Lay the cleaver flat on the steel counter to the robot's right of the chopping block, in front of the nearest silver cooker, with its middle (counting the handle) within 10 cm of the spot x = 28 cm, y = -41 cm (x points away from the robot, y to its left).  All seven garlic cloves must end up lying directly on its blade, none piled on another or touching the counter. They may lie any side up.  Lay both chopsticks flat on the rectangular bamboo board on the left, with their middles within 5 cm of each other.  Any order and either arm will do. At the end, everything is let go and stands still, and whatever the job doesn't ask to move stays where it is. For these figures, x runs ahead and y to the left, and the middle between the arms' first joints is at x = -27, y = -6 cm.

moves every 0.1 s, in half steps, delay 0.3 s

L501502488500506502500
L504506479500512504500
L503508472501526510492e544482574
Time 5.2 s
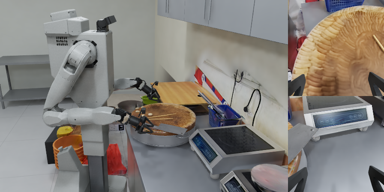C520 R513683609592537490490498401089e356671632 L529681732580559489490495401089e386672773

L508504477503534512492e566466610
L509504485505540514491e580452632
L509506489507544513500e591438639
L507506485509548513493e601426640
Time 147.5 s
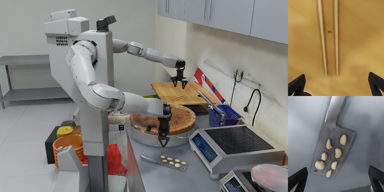C520 R528701597500600500510500600089e444609539 L578685814499600497432502573089e473603822

hold
hold
hold
hold
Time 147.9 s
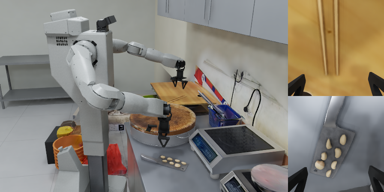C520 R528701597500600500510500600089e444609539 L578685814499600497432502573089e473603822

hold
hold
hold
hold
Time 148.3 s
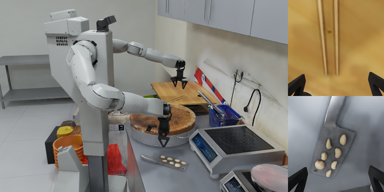C520 R528701597500600500510500600089e444609539 L578685814499600497432502573089e473603822

done
